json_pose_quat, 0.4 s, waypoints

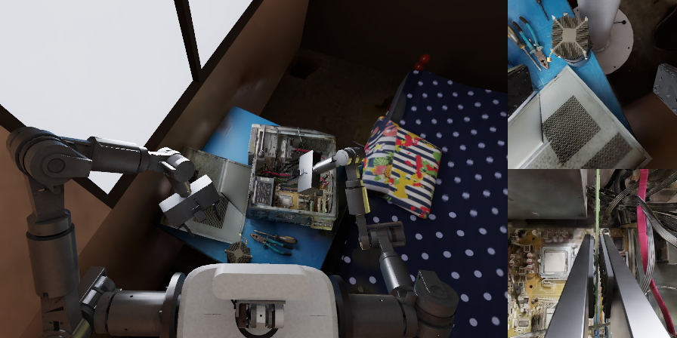R 522 -150 114, 5 51 -86, 99 -11 0, 3. L 265 168 333, -33 -24 -91, -60 80 0, 94. Camera 7 20 1339, 42 -1 -91, 1 -100 2
{"right": {"position": [0.522, -0.150, 0.114], "rotation": [0.178, -0.719, -0.643, -0.195], "gripper": 0.003}, "left": {"position": [0.265, 0.168, 0.333], "rotation": [0.198, 0.309, -0.928, 0.065], "gripper": 0.094}}

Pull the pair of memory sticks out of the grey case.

{"right": {"position": [0.520, -0.161, 0.135], "rotation": [0.185, -0.719, -0.639, -0.202], "gripper": 0.000}, "left": {"rotation": [0.198, 0.308, -0.928, 0.065]}}
